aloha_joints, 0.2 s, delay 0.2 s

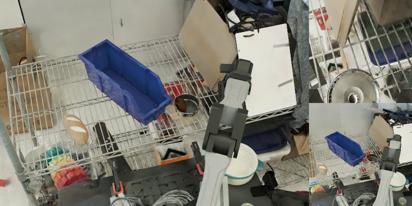R joints -31 149 128 -39 -11 -14, 512 -283 22, 53 -10 -84, -24 -97 -3, 38. Camera -358 177 1116, 65 -15 -74, -22 -98 0
[-0.540, 2.598, 2.241, -0.677, -0.185, -0.238, 0.52]

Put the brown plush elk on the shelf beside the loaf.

[-0.495, 2.536, 2.291, -0.765, -0.179, -0.202, 0.52]
